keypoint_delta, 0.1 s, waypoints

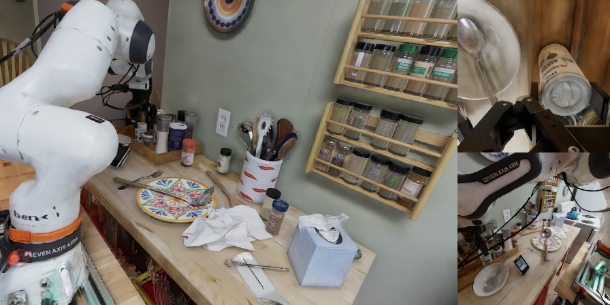R -333 411 1150, 8 99 -7, 64 0 76, 56. Camera 523, 7 38 92, 98 -18 0

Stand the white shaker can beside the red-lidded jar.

R500503499524500531472500470
